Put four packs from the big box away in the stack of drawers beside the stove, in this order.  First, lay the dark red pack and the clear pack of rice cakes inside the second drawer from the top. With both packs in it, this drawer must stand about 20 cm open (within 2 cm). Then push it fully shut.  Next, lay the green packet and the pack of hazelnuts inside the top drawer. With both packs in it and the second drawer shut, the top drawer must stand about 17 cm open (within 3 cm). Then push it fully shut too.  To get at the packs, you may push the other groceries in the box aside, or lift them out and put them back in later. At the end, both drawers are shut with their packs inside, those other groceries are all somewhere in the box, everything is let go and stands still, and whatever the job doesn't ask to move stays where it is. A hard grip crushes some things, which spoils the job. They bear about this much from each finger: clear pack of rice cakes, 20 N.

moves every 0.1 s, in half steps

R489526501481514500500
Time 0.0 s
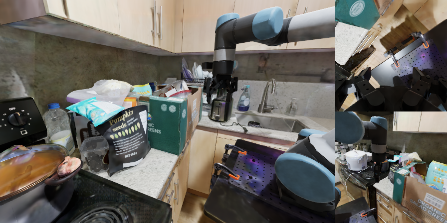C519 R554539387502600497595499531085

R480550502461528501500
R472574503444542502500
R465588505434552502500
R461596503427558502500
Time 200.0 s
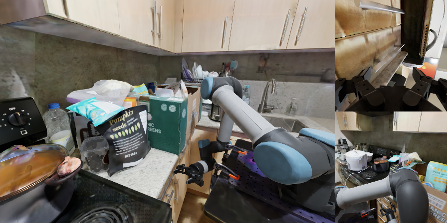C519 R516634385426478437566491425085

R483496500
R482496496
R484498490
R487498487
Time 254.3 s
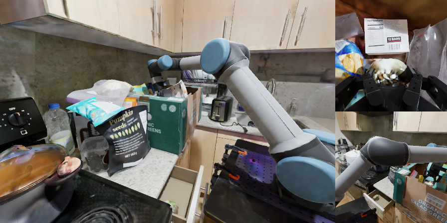C519 R494566470523595479493480402060

R526374517503552541490
R525372519503552541490
R527374514505552542490
R528374510505552542490
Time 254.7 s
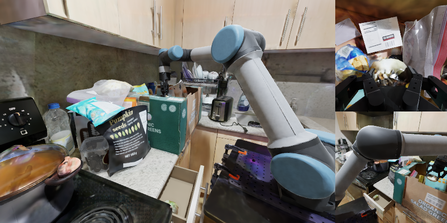C519 R496552472501597477476478406060

R546352488505540534490
R561330470508528526490
R591326438504518518490
R615328413502510513490
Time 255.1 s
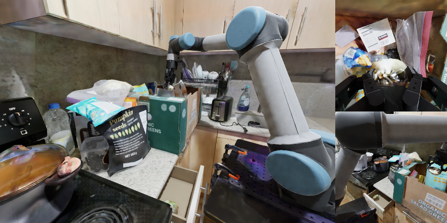C519 R503533469486597481466477409060

R647366381488506511490
R671402360475502510490
R675440336470500509490
R670466320466500507490
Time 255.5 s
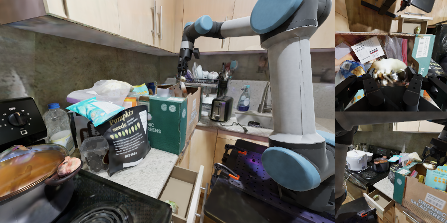C519 R521519454482595474466469411060

R627490309489500501490
R587506302513500494490
R544522299536502489490
R514536300549502485490
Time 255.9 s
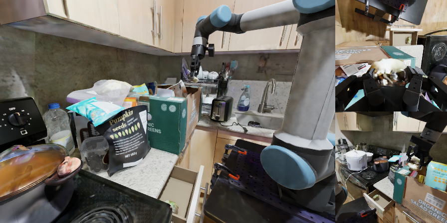C519 R533519430483595475465471411060

R493562301551502486490
R477586302549502487490
R466622311539500490490
R460652317530500491490
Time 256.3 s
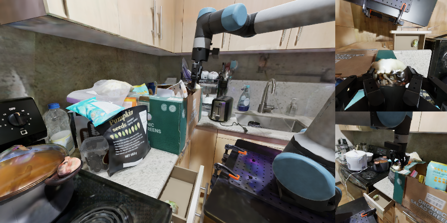C519 R531528407489599495464491407060

R454674326523500493490
R452690331520500492490
R452698333517500493490
R451702335517500493490
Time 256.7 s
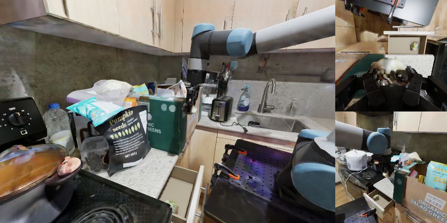C519 R524550386492600504464501407060

R455708349515500494490
R458714363515500494490
R469720405512500496490
R480724442510500495490
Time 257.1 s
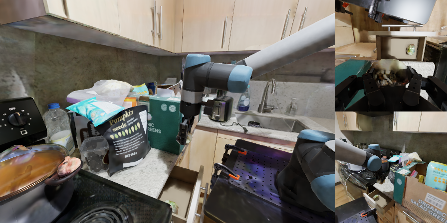C519 R518575370494599510464507407060

R490724475508500496490
R495726496508500496490
R499726508506500496490
R501726515506500496490
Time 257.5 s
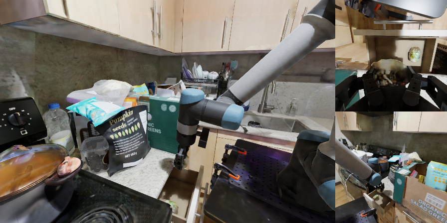C519 R516602369495599513464510407059

R504694514
R504662512
R507632511
R507612509
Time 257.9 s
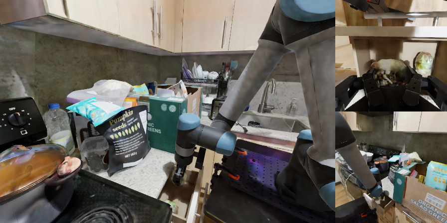C519 R516623370496599514464512408059

R507602511503500499490
R507598511
R507596511
R507594511
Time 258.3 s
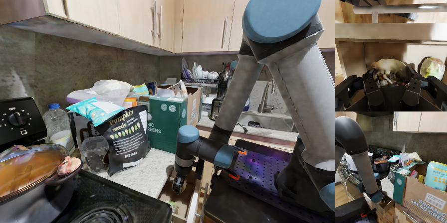C519 R516634371496599515464513408059

R506572508
R504548508
R502528505
R502514505
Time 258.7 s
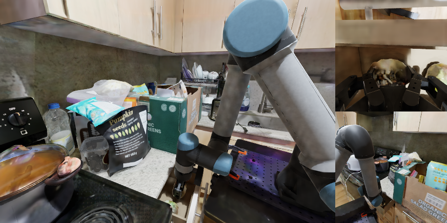C519 R517641372496599515464513408059

R502508505
R502506505
R501504504
hold
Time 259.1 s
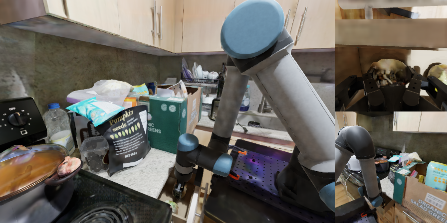C519 R517642372496599515464513408059

hold
hold
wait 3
R501498498501500498523
R501498498501500498523
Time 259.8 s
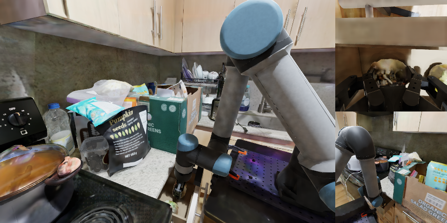C519 R517642373497599516464513408059

R501498498500500500523
R501498498500500500523
R498498499500500500520
R498498499500500500506
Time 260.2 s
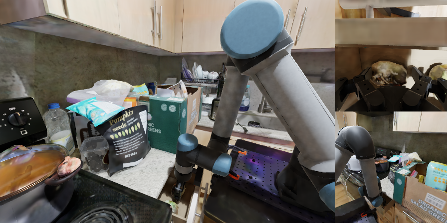C519 R517642373497599516464514408082

hold
hold
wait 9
R502468494495500502500
R502434488490500505500
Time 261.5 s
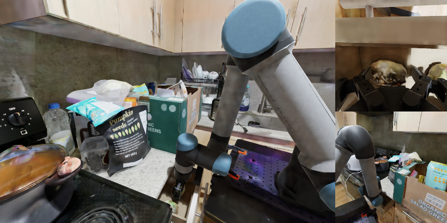C519 R517641372497599515464513408082

R501406479483500507500
R503386472478500507500
R501394460464500513484
R498404451452500517484
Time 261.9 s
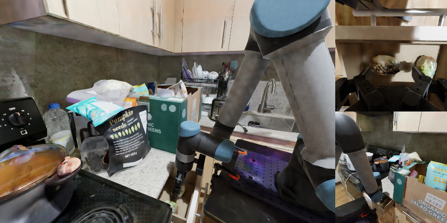C519 R516629369493600506464503407082

R494418443440500520469
R491428435431500521469
R493434440426500523464
R495436447426500523469
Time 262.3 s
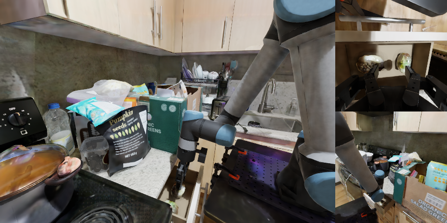C519 R515620362485597479465475410053

R503438467421500526469
R510438484419498527473
R520438509414498529474
R526438530413498531479
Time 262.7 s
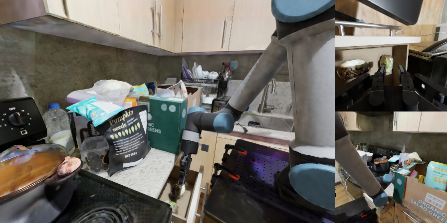C519 R517613359477582448470443423025

R532440547411498531477
R535444559410498533479
R546458581422490543484
R554470601432484555486
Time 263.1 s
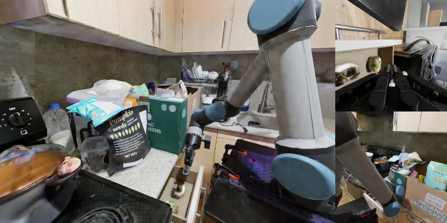C519 R521607365470555422482416448005

R566492628450478572494
R575510651462474584500
R583530658471472596500
R589544660477470602500
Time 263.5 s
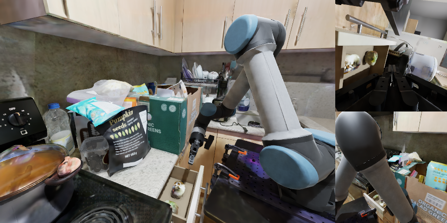C519 R529607382466529411516408464001

R586560631487474610500
R581572602494478616499
R577586571501482621499
R573596551504486624499
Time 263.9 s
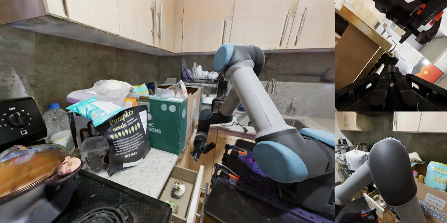C519 R539615396467509406560425471001

R572602536506488625499
R573606527506488625499
R569612515505492608499
R566616506502494592499
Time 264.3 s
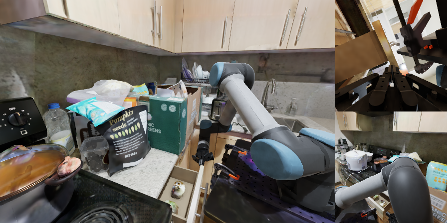C519 R547627399471496404590465474001

R560622493500498568499
R555624483498502550499
R540612469497502533499
R527598459496504524499
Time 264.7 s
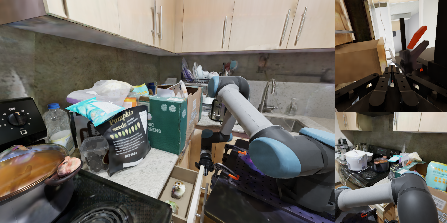C519 R553641398473489404596487474001

R509570450497502514499
R496546446497502508499
R486526442
R480514440
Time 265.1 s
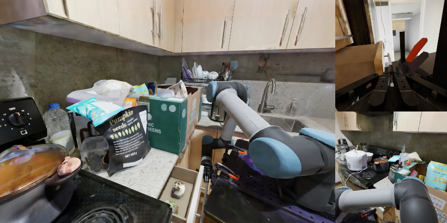C519 R554648392473487405596491474001

R483508452
R489504464
R493504477
R496502486
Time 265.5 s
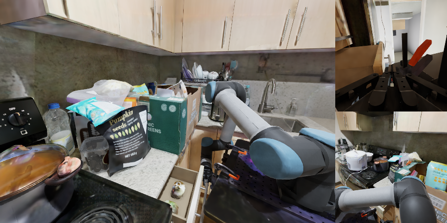C519 R552648388473487405596491474001

R499502491
R498502493
R500502494
R499502496
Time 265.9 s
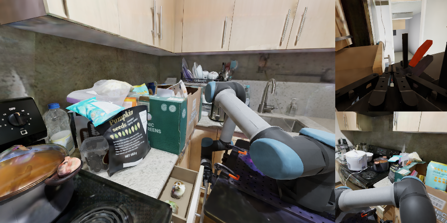C519 R552648388473487405596491474001

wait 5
R495500502502502501499
R490500505
R485498507504504501499
R480498510504506499499
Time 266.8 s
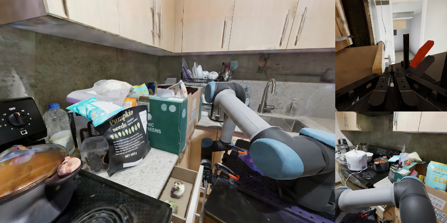C519 R551649387472487405596492473001

R475498512504508499499
R471498516507510498499
R464498517507514498499
R459498520509516499499
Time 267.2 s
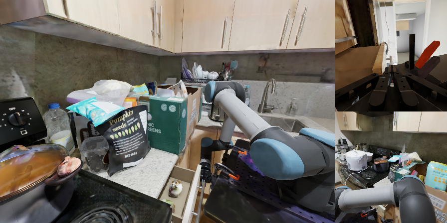C519 R548649388468489406595492469001

R450496523506520500499
R444496527506524502499
R439496530505528504499
R436496531505530504499
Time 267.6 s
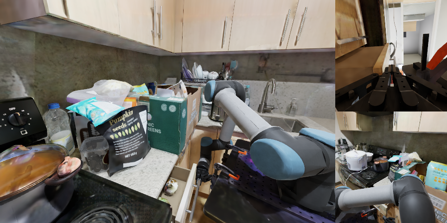C519 R542649391459490409591493460001

R435496530504532506499
R435496530504532506499
R435496530504532508499
R435496530505534510499
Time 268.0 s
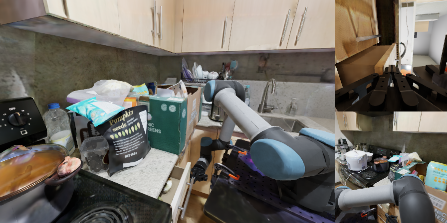C519 R534649394448490415585496448001

R435496530504534512499
R435496530504536514499
R435496528506538515499
R435498528505538516499
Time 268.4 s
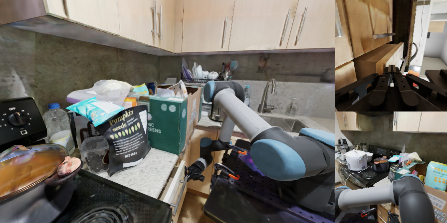C519 R526649397436488424577501436001

R436500527506542519499
R436500525505544521499
R439500523507542522499
R442500522508542520499
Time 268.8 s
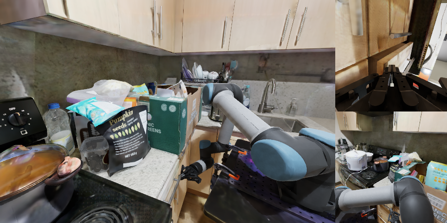C519 R518648400425484436564509424001

R449502520507536517499
R454502518507530515499
R468502514505522510499
R477502511504514508499
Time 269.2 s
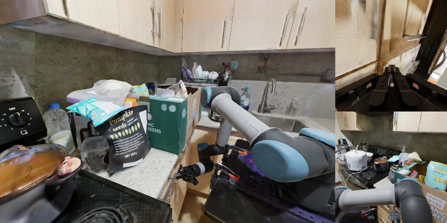C519 R513648401419480445553515416001

R487500508503508503499
R494500506
R496500505
R499500504
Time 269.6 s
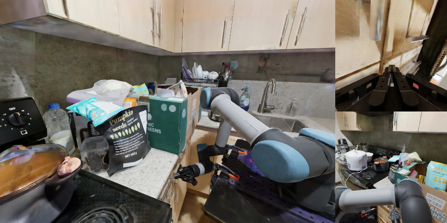C519 R512649402417480447550516415001

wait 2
R497500503
R497500503
R494498504
R494498504
R493498502
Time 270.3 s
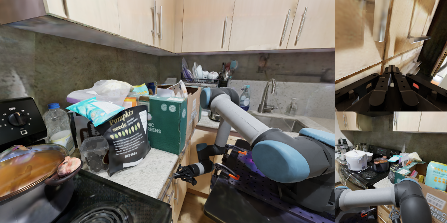C519 R511649403417480447550516415001

R493500502
R493500502
R493500502
R493500502
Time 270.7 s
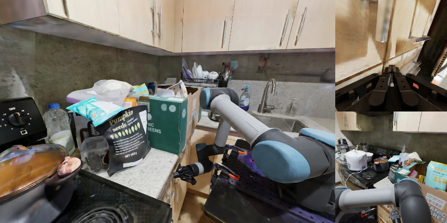C519 R511649403417480447550516415001

R500500500
hold
R502500501
R504500499
R504498499
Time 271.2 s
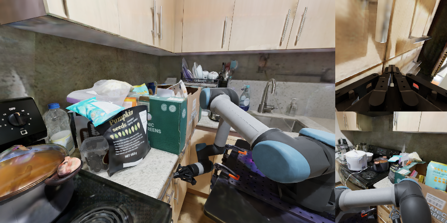C519 R511649403417480447550516415001

R504498499
R504496501
R504496501
R504496501
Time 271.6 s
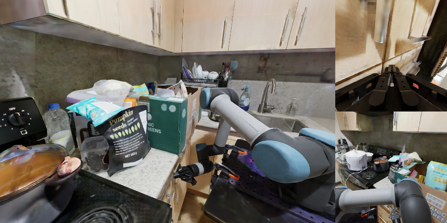C519 R511649403417480447550516415001

R504496501
R502498501
hold
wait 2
R511500510498492495499
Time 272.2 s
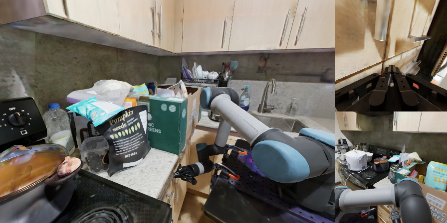C519 R511648403417480447550516415001

R523500520497484490499
R533500528496478486499
R541502535495472484499
R553502537495464479522
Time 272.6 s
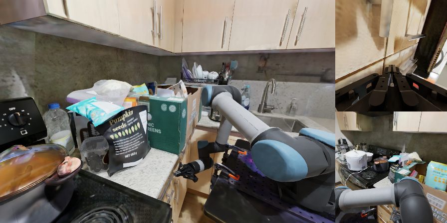C519 R515648406421483441558512419001

R563504537495456477522
R576504537496450475540
R584504538496444475540
R568504530496456480539
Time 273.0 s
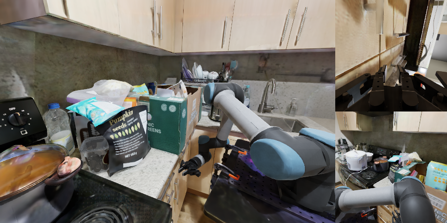C519 R523648410433488427574504432029

R547504523498470487528
R526502515499482491517
R512502508499492496510
R504500506
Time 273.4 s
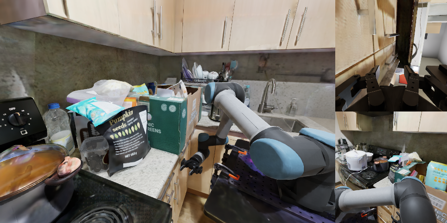C519 R528649411440490420580500440051

R501500504
hold
hold
hold
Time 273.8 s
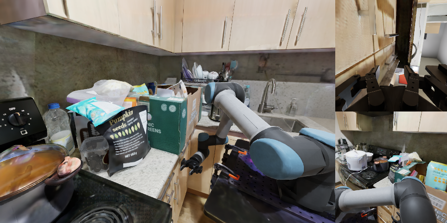C519 R528649412441491420580500440051

hold
hold
hold
hold
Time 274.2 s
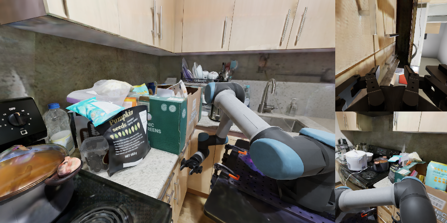C519 R528649412441491420580500440051

hold
hold
hold
hold
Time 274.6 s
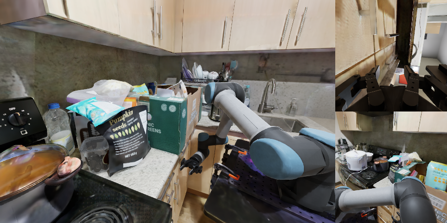C519 R528649412440491420580500440051

hold
hold
hold
hold
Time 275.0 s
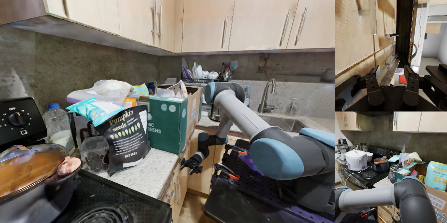C519 R528649412440491420580500440051

done
